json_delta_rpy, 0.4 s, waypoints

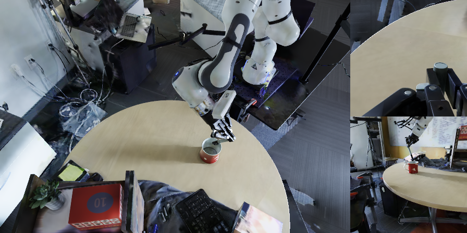R 544 187 227, -18 72 -66, 97 25 0, 14. Camera 1058 350 1048, -43 -40 -81, -69 72 2

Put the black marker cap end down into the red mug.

{"arm": {"position": {"x": 1.8, "y": -12.8, "z": -53.4}, "rotation": {"roll": -0.1, "pitch": 0.0, "yaw": 0.0}, "grip": 0.00}}
